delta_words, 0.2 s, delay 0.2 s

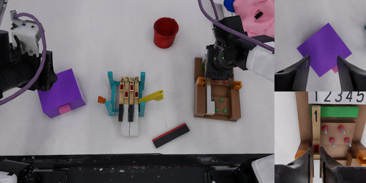R 250 638 335, 5 92 39, 99 0 -12, 13. L -251 530 280, 16 72 67, 97 0 -24, 50. Camera 699, 1 92 40, 100 -1 0

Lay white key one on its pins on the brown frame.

R left 1 down 2 near 1 open 15 L right 0 close 1
